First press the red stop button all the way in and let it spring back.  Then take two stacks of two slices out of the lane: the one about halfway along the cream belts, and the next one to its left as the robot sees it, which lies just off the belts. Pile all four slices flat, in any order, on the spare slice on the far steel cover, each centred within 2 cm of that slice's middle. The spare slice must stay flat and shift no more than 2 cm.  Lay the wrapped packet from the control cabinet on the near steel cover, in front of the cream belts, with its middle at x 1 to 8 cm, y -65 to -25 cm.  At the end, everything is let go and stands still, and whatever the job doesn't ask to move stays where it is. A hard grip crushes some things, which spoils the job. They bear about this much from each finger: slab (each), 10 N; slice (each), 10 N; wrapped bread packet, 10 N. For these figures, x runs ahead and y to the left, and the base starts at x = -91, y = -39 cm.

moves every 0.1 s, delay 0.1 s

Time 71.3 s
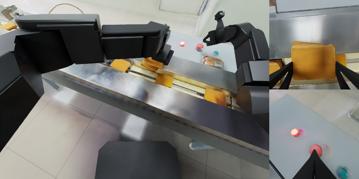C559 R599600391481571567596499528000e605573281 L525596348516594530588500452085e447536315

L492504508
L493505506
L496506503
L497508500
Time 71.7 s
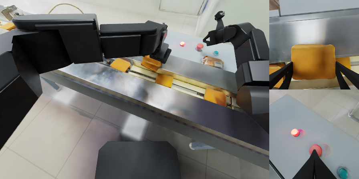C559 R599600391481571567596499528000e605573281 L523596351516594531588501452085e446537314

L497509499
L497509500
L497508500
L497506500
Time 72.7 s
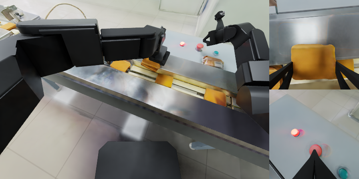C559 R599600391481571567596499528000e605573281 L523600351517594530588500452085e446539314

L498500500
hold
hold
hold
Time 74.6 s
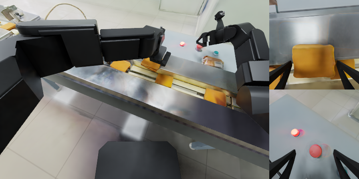C559 R598600390480572567596499530085e605572281 L522600351516594530588500453099e446539314

R512497485492487493500 L509472492
R513498485492488493500 L513480489502500499500
R509502487492490494500 L519495475500499500500
R506504489493491495500 L528499467501500500500
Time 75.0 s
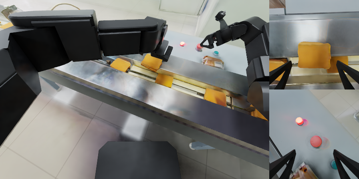C559 R601598384476580555588493548085e610567281 L523593349514594531591500459099e447535315

R505503490494492496500 L534501461500501499500
R506501493496495498500 L523506469
R507502490494493497500 L519507472500501501500
R507502486492489494500 L519507471500498501500
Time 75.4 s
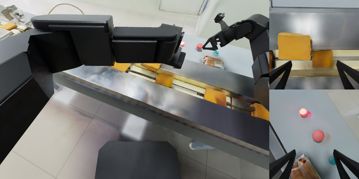C559 R602599380475586545581492559085e612562283 L532592339514594532593499462099e456537315

R507500491495493496500 L520507472e521511497
R508500490494493496500 L516511478500504500500
R508503484491488494500 L507518486
R509501487492489494500 L503529491
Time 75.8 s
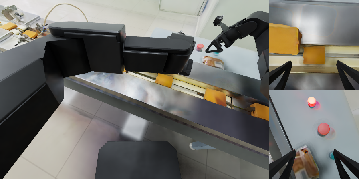C559 R604599375476591533570492571085e613558285 L538595332514594532593499463099e462541314

R509500489493492495500 L501537494
R509503488494494495500 L499538497
R506504492496496497500 L498526499
R507502489494493496500 L498512500
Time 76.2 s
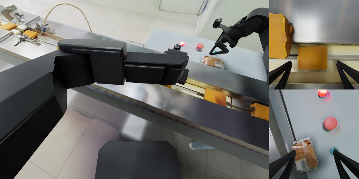C559 R605599371479595523560494580085e614552288 L538606330514594531593498463099e462550311

R509501485491489493500 L500504501e502506497
R508500491494493495500 L500503500e502506497
R506504491494493495500e501480507 L500506497
R505507488493490494500e499478509 L501502499
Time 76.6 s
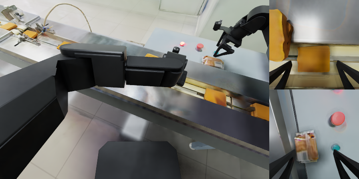C559 R607599367482598513548497588085e614547290 L538608330513594532593500462099e462552310

R509504490493493494500 L501501501
R509505494496498496500
R504508496
R502510496
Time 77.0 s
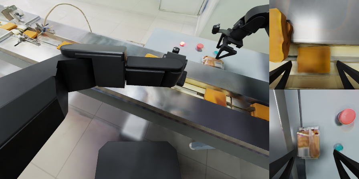C559 R609600365486599507540499591085e613541292 L538609330513594532593500463099e462552310

R502510495
R503512494
R503510495e502493501
R503504497e502491501
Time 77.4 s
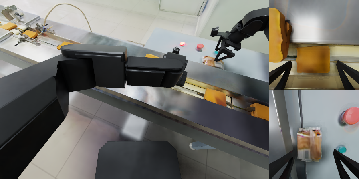C559 R608603364485599506541501591085e613542292 L538609330513594532593500462099e462552310

R507501496498498496500
R502496501
R502497501
hold
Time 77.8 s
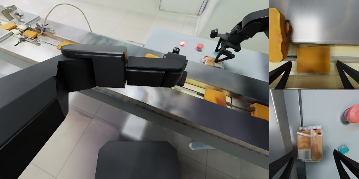C559 R609604363487599505540501592085e614540292 L538609330513594532593500462099e462552310

hold
hold
L499503500
L499506500
L498508500
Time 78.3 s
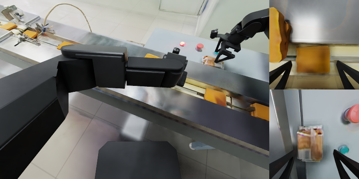C559 R609604363487599505540501592085e614540292 L538609330513594532593500462099e462553310

L498508501
L498507502
L497508502
L497505502
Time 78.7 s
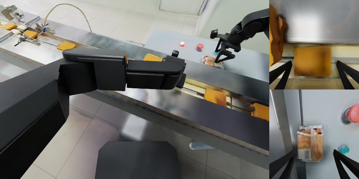C559 R609604363487599504540501592085e614540292 L538612330513594532592500462099e462555309

L497502501
L497500502
L497500502
L497500502
L498500502
hold
L499500501500499500479
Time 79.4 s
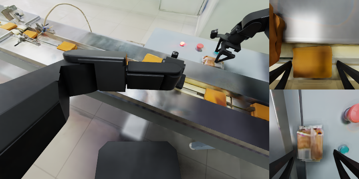C559 R609604363487599504540501592085e614540292 L538613329513594532592500462099e462556309

L499499501500499500479
L500499500500500500489
L500500500
hold
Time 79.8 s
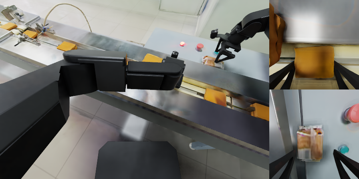C559 R609604363487599504540501592085e614540292 L538613330513594532593500462081e462556309

hold
L501494499
L503489499
L507489497
L511489496
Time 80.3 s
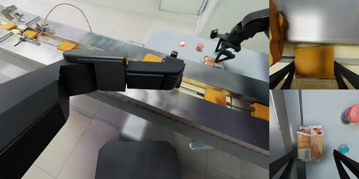C559 R609604363487599504540501592085e614540292 L537613330512594531593500464081e463555309

L512473494
L508457496
L505447500502503499500
L505450497501504499500
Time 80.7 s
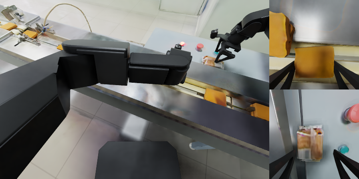C559 R609604363487599504540501592085e614540292 L538603330511594531594501465081e464548311

L502465501501504499500
L498478505501504499500
L487491513499504499500
L478495523500505500500
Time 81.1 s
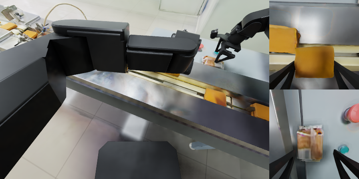C559 R609604363487599504540501592085e614540292 L539592331513594531592500461081e463539314

L471496530500502500500
L473496530500502500500
L475496530500502500500
L476496528
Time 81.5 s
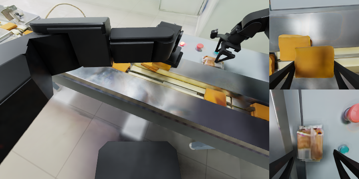C559 R609604363487599504540501592085e614540292 L530592341516594530589500454081e452538315

L481496523501499500500
L488500516501501500500
L490503512
L491504509
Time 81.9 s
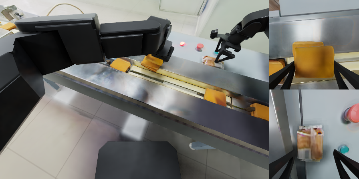C559 R609604363487599504540501592085e614540292 L525592348516594531588500452081e446537314

L493506505
L497507502
L498509501
L497511500
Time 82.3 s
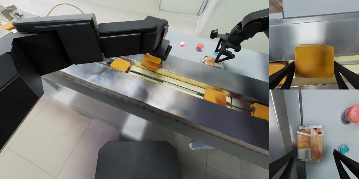C559 R609604363487599504540501592085e614540292 L523593351516593532588501453081e445538314

L498510499
L498510499
L498507499
L498505499
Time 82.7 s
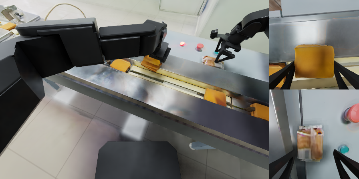C559 R609604363487599504540501592085e614540292 L523596351516594531588500453081e445540314

L498503499
L498503499
L498503499
L498503499
L499502499
L498502500
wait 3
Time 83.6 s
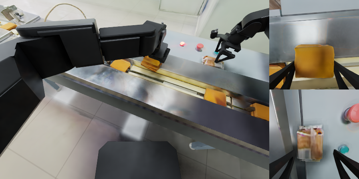C559 R609604363487599504540501592085e614540292 L523596351516594531588500453081e445540314

hold
hold
L501500499499500500520
L501500499500500500520
L501499500500500500512
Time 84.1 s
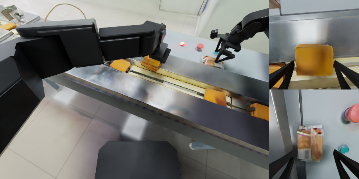C559 R609604363487599504540501592085e614540292 L523597351516594530588500453093e445540314

hold
hold
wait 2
L499485500
L498470501
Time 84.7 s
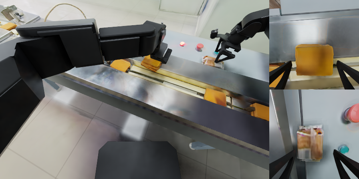C559 R609604363487599504540501592085e614540292 L522597351516594530589500453099e445539314

L493470502502502499500
L487477503503504498500
L473491501500503499500
L467494501500503499500
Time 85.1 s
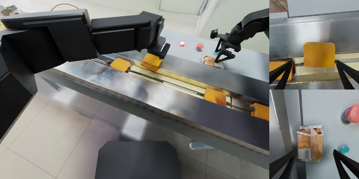C559 R609604363487599504540501592085e614540292 L518591352515594530588501452099e440535314

L465495500501504498500
L477495499500503498500
L477494499500502499500
L474495499501504499500
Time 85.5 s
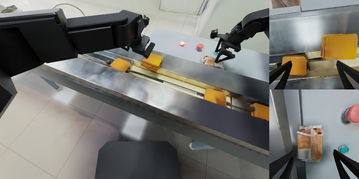C559 R609604363487599504540501592085e614540292 L504591354516594529587501450099e426534310

L467495499500504498500
L473495501
L476497500501502499500
L477498497501505498500
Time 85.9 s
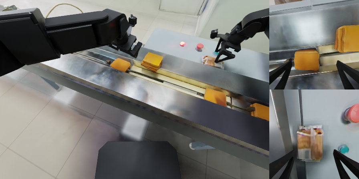C559 R609604363487599504540501592085e614540292 L491591355517594529585501447099e416533306

L476499497500503499500
L480505499
L492509498
L498516497
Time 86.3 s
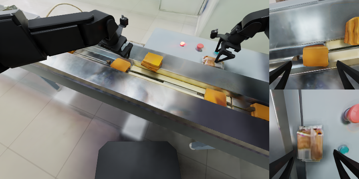C559 R609604363487599504540501592085e614540292 L483592355518594529583501444099e409533302

L499518499
L498516500e500514497
L498514500e501513497
L501511500
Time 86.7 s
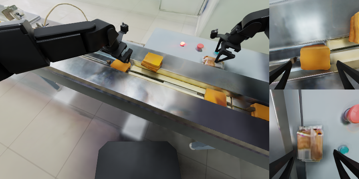C559 R609604363487599504540501592085e614540292 L482599354519594528583501444099e409537302

L500505503
L501503503
L502506501
L502506501
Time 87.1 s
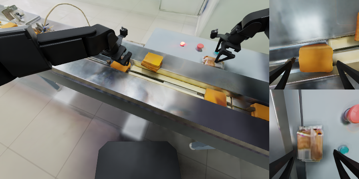C559 R609604363487599504540501592085e614540292 L482602354519594528583500444099e409539301

L503505501
L504502501
L504500500
L503500500
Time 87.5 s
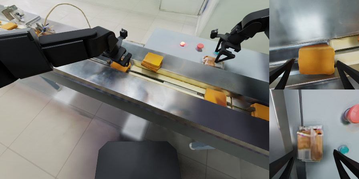C559 R609604363487599504540501592085e614540292 L482604355519594528583500445099e409540301

L503499500
L503499500
L503499501
L503500500
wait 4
L501502501
L502505501
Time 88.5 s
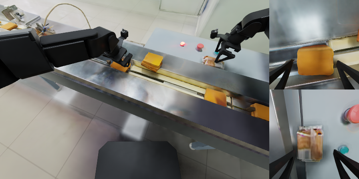C559 R609604363487599504540501592085e614540292 L482604355519594528583500444099e410541301

L503506499
L502504499
hold
hold
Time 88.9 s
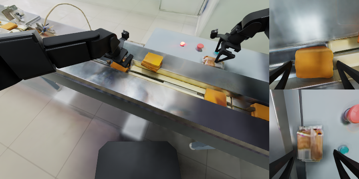C559 R609604363487599504540501592085e614540292 L483606355519594528583500444099e411542301

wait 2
L499503500
L499506500
L499507499
L500508498
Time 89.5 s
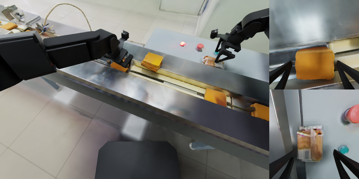C559 R609604363487599504540501592085e614540292 L483607355519594529583500444099e411542301

L500508498
L500508498
L499506498
L500503498
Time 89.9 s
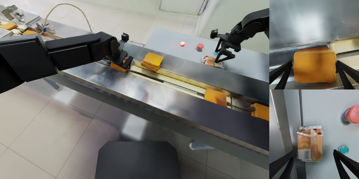C559 R609604363487599504540501592086e614540292 L483609355520594529583500445099e411543301

L500502498
L500502498
L500502498
L500502498
L500501498
L500501499
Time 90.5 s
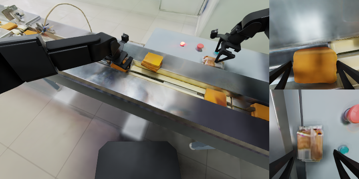C559 R609604363487599504540501592086e614540292 L483609355519594529583500444099e411544301

hold
hold
L500500500500500500486
L500500500500500500486
L500500500500500500493
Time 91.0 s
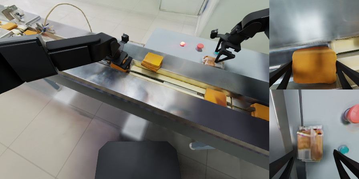C559 R609604363487599504540501592086e614540292 L483610355519594529583500444090e411544301

hold
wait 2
L502492503500495500500
L502485505500489500500
L505461504500493499500
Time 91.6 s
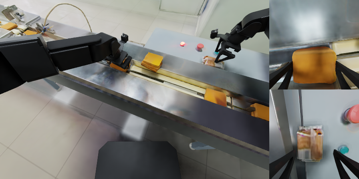C559 R609604363487599504540501592086e614540292 L482610355516594529586501449088e412543302

L505442502
L508436506504502497500
L507446504504501497500
L509470499
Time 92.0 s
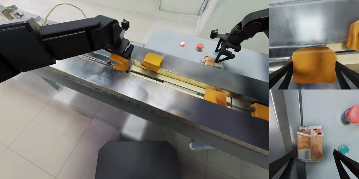C559 R609604363487599504540501592086e614540292 L485594356515594529588501452088e413537304

L515480499
L528485498
L541487497501502498500
L545490496501503498500
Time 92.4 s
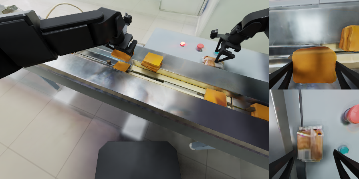C559 R609604363487599504540501592086e614540292 L490590355515595529589500454088e416535306

L540491499
L535493502
L535494503
L522494503
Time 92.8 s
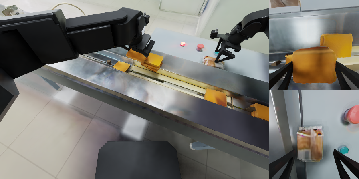C559 R609604363487599504540501592086e614540292 L507589352517594528588498452088e429536311

L521494504501498501500
L522494504502497501500
L526494503
L522494501
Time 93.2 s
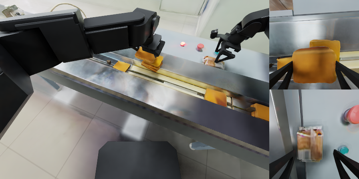C559 R609604363487599504540501592086e614540292 L517589352516594529588499453088e438536313

L512499505
L506502506e510493503
L505502504e507493502
L502501503
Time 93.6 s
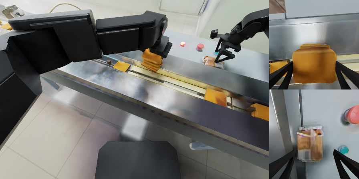C559 R609604363487599504540501592086e614540292 L523591351517594529588499453088e444536314

L501500505
L499503504
L499505502
L500506502
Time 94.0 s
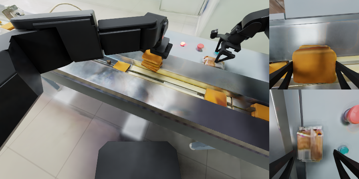C559 R609604363487599504540501592086e614540292 L523591352516594530588500453088e445536314

L501507501
L500504501
hold
hold
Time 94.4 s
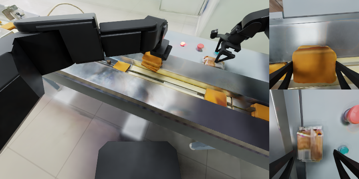C559 R609604363487599504540501592086e614540292 L524594352516594530588500453088e446537314

hold
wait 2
L499499501500500500512
L500499501500500500512
L499499501500500500508
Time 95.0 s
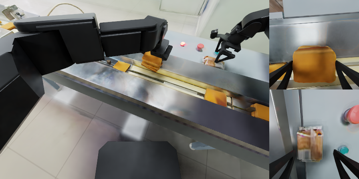C559 R609604363487599504540501592086e614540292 L523594352516594530588500453095e446537314

hold
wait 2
R498504497 L499485500
R496508495500501499500 L498471500
R494511492 L494471501
